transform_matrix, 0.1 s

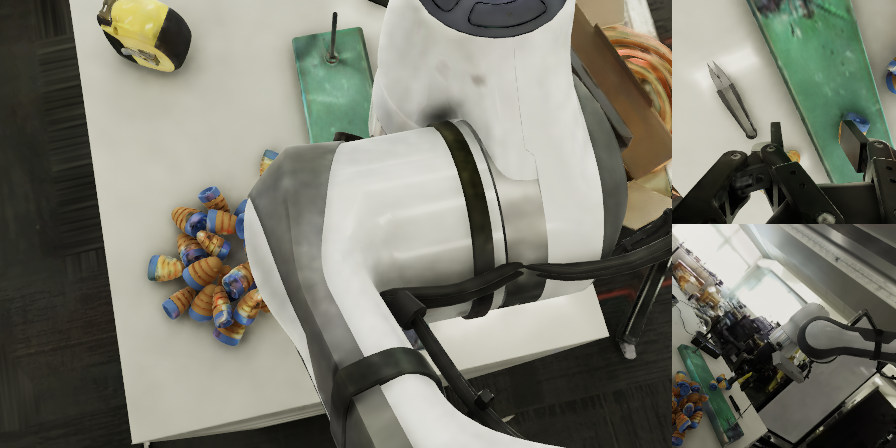R 645 70 78, 0 1 -100, 30 95 1, 48. Camera 462 148 700, 26 -2 -97, -8 -100 0
matrix: -0.954 0.299 0.002 0.645 0.299 0.954 0.012 0.070 0.002 0.012 -1.000 0.078; gripper: 0.048

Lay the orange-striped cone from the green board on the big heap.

matrix: -0.836 0.549 -0.002 0.674 0.549 0.836 0.005 0.111 0.004 0.004 -1.000 0.069
